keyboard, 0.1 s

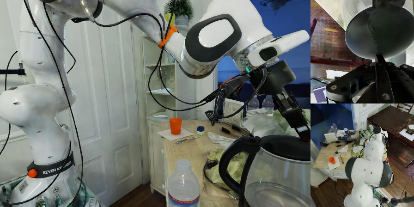R 310 148 325, 42 86 -28, 55 0 84, 0. Camera 384, -1 20 98, 100 4 0

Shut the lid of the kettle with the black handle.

-
